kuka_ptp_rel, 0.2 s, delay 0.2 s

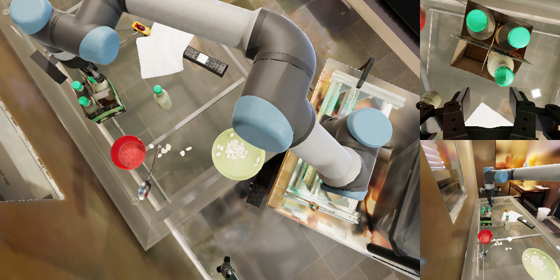R joints -177 -44 48 -93 -90 -69, 786 179 208, -1 -1 -100, 95 -31 -1, 44. Camera 335 338 975, 7 -15 -99, -91 -42 0

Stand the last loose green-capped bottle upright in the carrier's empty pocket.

PTP_REL {A1 -0.85, A2 -4.35, A3 7.96, A4 -3.63, A5 -0.26, A6 -20.39}
GRIP(44.6)
